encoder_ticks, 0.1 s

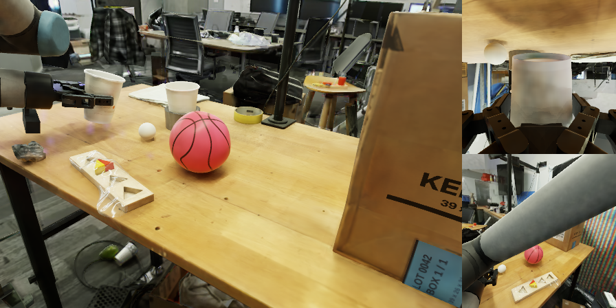R joints -149 -65 103 -20 -218 14, 546 264 92, 91 -36 -19, 37 93 0, 77. Camera 115 -371 312, 76 48 -44, 56 -83 6
358,1311,3218,1822,-434,2212,77

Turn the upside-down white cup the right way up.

366,1319,3213,1818,-426,2215,77
